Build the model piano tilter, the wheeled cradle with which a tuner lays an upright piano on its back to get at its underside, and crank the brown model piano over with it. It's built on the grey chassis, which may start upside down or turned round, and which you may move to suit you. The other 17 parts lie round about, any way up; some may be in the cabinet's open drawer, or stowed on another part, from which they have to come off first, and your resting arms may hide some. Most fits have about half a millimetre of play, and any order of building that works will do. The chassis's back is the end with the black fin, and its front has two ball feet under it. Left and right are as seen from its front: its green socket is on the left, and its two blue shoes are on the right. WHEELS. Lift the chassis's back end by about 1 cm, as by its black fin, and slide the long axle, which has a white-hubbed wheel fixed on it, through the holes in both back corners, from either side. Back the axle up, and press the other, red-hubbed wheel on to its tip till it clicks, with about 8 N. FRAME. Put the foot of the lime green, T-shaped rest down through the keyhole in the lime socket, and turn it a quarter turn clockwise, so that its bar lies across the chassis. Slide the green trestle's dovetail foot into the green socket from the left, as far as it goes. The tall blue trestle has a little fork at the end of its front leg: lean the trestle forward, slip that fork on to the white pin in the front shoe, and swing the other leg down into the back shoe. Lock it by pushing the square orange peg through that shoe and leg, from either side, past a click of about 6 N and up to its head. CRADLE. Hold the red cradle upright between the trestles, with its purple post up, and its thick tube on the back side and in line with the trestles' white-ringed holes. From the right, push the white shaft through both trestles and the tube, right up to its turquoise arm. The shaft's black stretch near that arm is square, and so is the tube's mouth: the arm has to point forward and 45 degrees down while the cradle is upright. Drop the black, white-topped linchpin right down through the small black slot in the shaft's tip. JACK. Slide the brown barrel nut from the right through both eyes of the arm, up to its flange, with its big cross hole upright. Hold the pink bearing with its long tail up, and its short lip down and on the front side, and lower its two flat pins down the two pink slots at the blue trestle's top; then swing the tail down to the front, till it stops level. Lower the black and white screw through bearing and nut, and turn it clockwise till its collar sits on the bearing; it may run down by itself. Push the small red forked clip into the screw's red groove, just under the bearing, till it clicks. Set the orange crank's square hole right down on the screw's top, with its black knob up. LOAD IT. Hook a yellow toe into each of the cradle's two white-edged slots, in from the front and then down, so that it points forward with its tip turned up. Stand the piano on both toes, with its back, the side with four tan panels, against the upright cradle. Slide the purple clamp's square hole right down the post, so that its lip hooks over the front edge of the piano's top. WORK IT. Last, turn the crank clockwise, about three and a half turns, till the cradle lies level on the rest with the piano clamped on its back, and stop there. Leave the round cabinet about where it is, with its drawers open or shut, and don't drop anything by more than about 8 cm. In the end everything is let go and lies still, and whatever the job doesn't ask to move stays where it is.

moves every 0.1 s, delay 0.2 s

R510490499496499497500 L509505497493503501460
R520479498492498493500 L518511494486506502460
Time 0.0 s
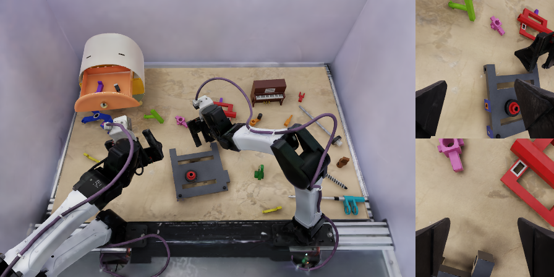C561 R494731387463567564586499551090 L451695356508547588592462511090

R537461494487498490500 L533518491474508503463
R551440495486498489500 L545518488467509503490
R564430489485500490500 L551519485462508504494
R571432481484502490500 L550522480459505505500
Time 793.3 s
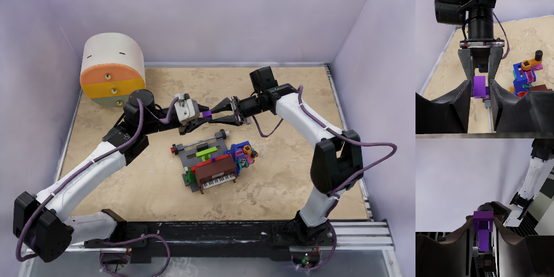C561 R499671368407533483528531409024 L503661362595510529526527407026

hold
R514497500503500498490 L487499496
R527495500506501496490 L475498492
R536499490518500488490 L456507486501501503500
R540504480529499480490 L444515483503502505500
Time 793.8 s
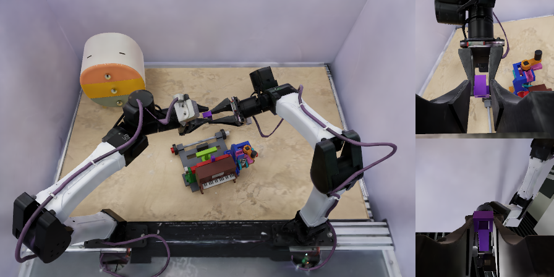C561 R499671368408534483529532410024 L502661361595510530526527407026

R530509471535492473490 L444536480500503508500
R519512468537486469490 L450553479495504510500
R509519476535481466490 L459565477486504510500
R502526480532477464490 L463570476478502509500
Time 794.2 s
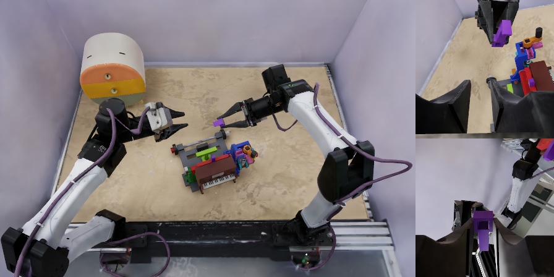C561 R508671362415552491537547420024 L484664358593512534530529409026

R500527485531474464490 L468565475474499506500
R500529491529473464490 L472559475473498504500
R501533495527471464490 L479546477477498502500
R501533496527470464490 L484536481480499500500
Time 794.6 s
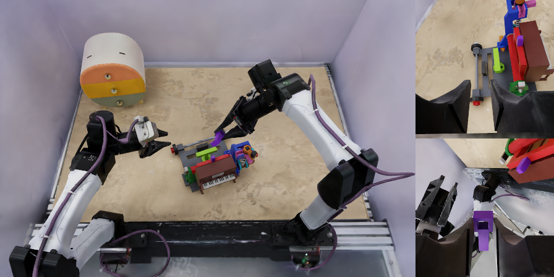C561 R505673353435576495568555451024 L471683353590526535532513406026

R502529497527469465490 L492522485487501499500
R502526498528468466490 L498512489492502499500
R503523500528468467490 L501505492496503499500
R503523502528469468490 L502502495498503499500
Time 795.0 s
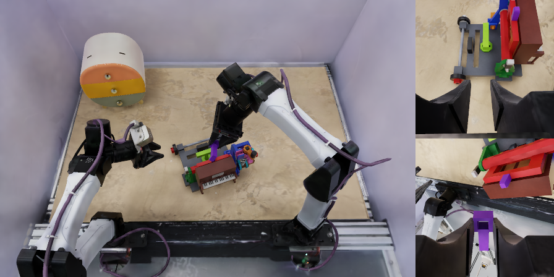C561 R500682346464593502593536495024 L466694349588534534537496407026

R505527506523476473490 L502502495499504499500
R506529509519482479490 L502501496499503498500
R508528513513491486490 L502501497499503498500
R507527514509496491490 L502501498
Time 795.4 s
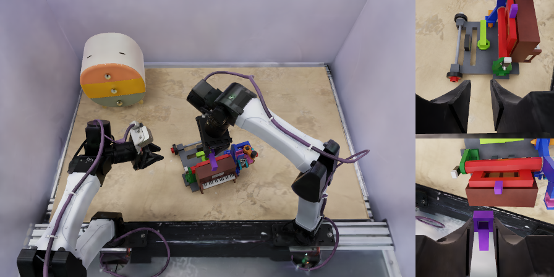C561 R498688341482597513595514527024 L466694348588534533537495407026

R504517514507499495490
R501508512506500498490
R500502511506500499490
R501502509505501499490
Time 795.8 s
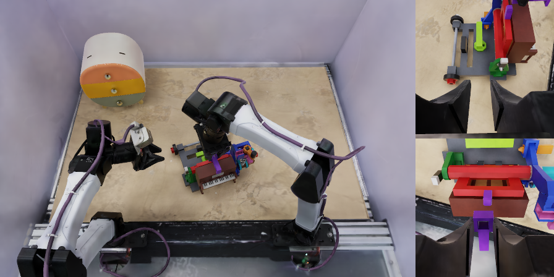C561 R501695342490598517594504533024 L467694347589533531534494406026

R502502508504501499490
R502502507504501498490
R502502506503501499490
R502501504
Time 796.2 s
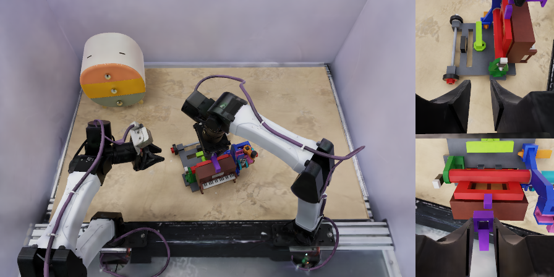C561 R500695344489598519594504534024 L467694347589533530534494406026

R501501502
hold
hold
hold
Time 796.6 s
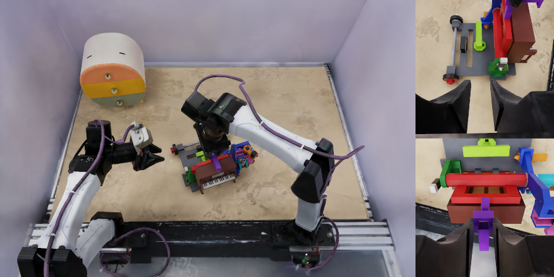C561 R501696345491597521594502533024 L467694347589533530534494406026

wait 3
R501502500
R501505499500500499490
R501507499
R500507499
R500508500500501500490
R500505500
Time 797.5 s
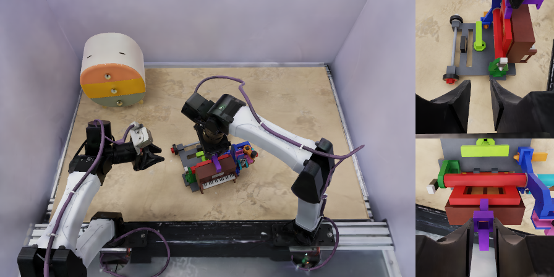C561 R501698345492598521594501533024 L467694347589533530534494406026

hold
R499499501
R499498501
hold
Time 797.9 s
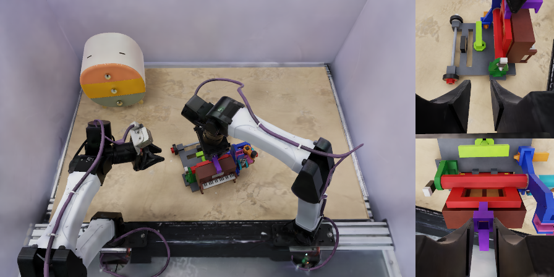C561 R501700344492598520594501533024 L467694347589533530534494406026

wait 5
R500502500
R500503500
R500505500
R500506500
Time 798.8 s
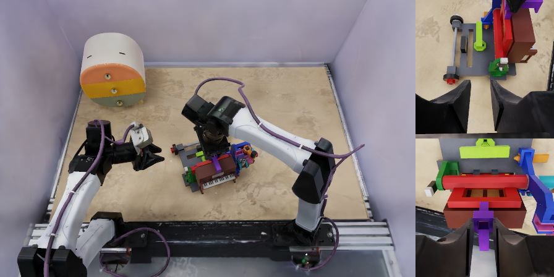C561 R501699345492597521594501533024 L467694347589533531534494406026

R500506500
R500506500
R500504500
R500503499
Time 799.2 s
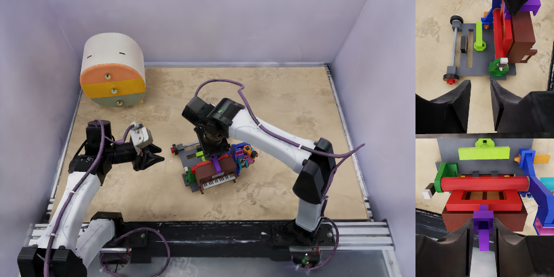C561 R501701345492597521594501533024 L467694347589533531534494406026

R500502499
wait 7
R500503499
R500504499
R500506499
R500506499
